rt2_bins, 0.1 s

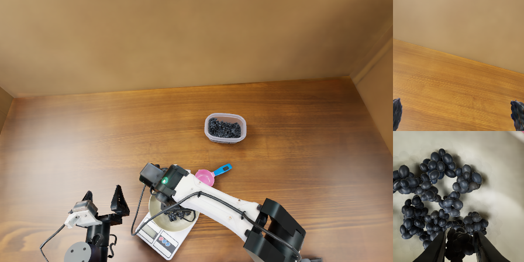R 213 43 95, -2 -2 -100, -9 -100 2, 20. L 246 259 195, 100 3 -8, 5 -97 25, 88. Camera 71 -4 865, 47 -2 -88, -7 -100 -1

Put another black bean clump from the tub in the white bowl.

0 130 130 131 130 126 128 150 128 128 128 128 128 128 0
